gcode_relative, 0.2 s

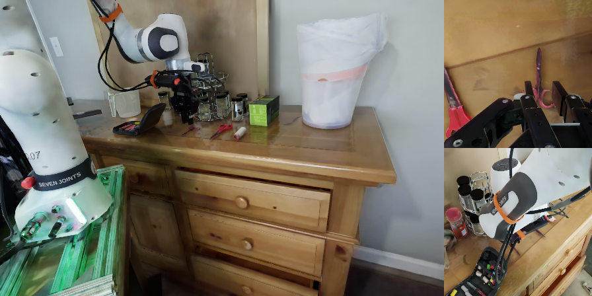R 346 255 46, 0 -1 -100, -54 84 0, 26. Camera 219 -593 335, 25 86 -44, 94 -33 -10

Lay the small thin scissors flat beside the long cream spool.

G91 G1 X0.2 Y-0.3 Z-2.7 A0.0 B0.0 C0.0 S25.6
